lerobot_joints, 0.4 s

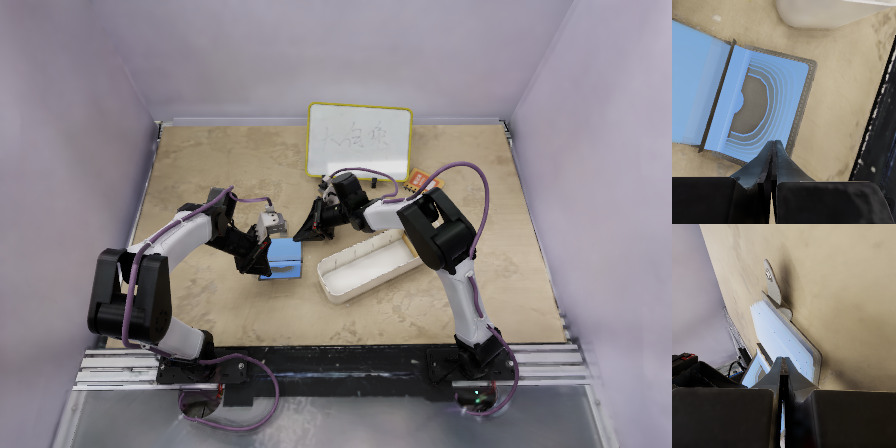R joints 36 130 77 12 -42 60, 330 102 29, 5 87 -50, -6 -50 -87, 0. L joints -9 86 49 -47 45 50, 213 167 71, -6 -71 -70, -86 -32 40, 0. Camera -159 13 957, 49 -1 -87, -1 -100 1
{"right_j1.pos": 35.7, "right_j2.pos": 130.1, "right_j3.pos": 76.5, "right_j4.pos": 11.8, "right_j5.pos": -42.3, "right_j6.pos": 59.7, "right_grip.pos": 0, "left_j1.pos": -9.1, "left_j2.pos": 86.2, "left_j3.pos": 48.7, "left_j4.pos": -46.8, "left_j5.pos": 45.1, "left_j6.pos": 49.6, "left_grip.pos": 0}

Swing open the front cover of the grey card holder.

{"right_j1.pos": 35.2, "right_j2.pos": 127.0, "right_j3.pos": 76.0, "right_j4.pos": 7.6, "right_j5.pos": -41.7, "right_j6.pos": 59.0, "right_grip.pos": 0, "left_j1.pos": -17.9, "left_j2.pos": 80.2, "left_j3.pos": 41.4, "left_j4.pos": -37.5, "left_j5.pos": 33.2, "left_j6.pos": 61.0, "left_grip.pos": 0}
